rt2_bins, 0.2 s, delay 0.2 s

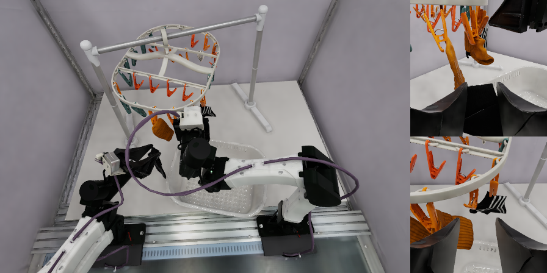R 262 2 335, 100 -6 3, -6 -100 2, 43. L 203 146 265, 61 -71 37, -76 -65 1, 38. Camera -174 -26 881, 56 -1 -83, -5 -100 -3

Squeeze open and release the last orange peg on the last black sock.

0 127 122 127 129 123 158 129 128 123 128 129 128 135 255
